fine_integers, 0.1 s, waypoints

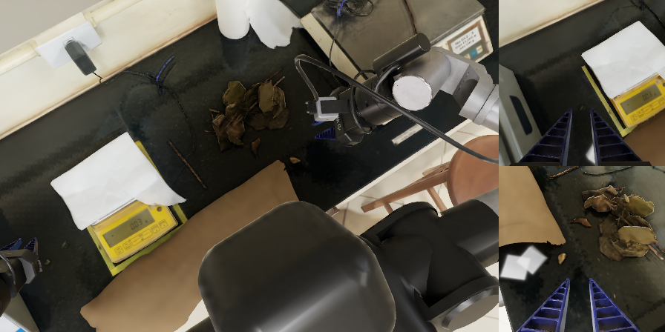R 295 -298 94, 26 53 -81, 91 -42 2, 28. L 391 321 175, 54 -29 -79, -47 -88 0, 27. Camera 105 2 1014, 21 -14 -97, -54 -84 0
29457,-29766,9407,-22874,-14716,-7562,2773,39122,32149,17525,27404,-6866,9430,2711

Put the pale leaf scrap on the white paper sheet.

28281,-24617,4232,-20338,-17329,-6479,2880,39100,32153,17520,27425,-6858,9450,2723
